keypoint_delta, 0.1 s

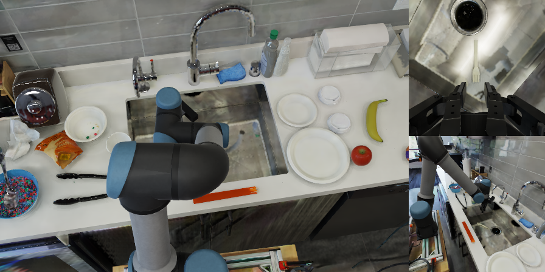R -108 1320 699, 0 100 1, 69 1 -72, 28. Camera 1531, 0 88 48, 100 0 0

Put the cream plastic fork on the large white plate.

R497578501503501495497500502
